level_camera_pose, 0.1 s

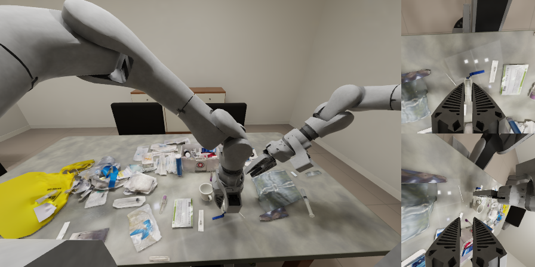R 208 423 468, -65 76 7, -74 -61 -28, 36. L 92 515 385, 2 98 22, -100 2 -1, 22. Base. Camera 574, 0 46 89, 100 0 0
R552606367435576507426439472036 L523629346502598522400502499022 B500500500

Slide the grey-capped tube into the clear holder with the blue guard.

R558607366440580506421443478038 L523632346501599515400501500012
